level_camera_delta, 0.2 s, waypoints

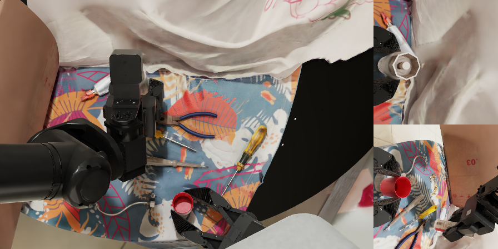R -8 1050 120, -75 42 51, 56 -1 83, 36. L -89 1034 341, 1 75 66, 100 0 -2, 37. Camera 1088, 0 97 25, 100 0 0

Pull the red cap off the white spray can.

R500506499500499500489 L497507502501499501488
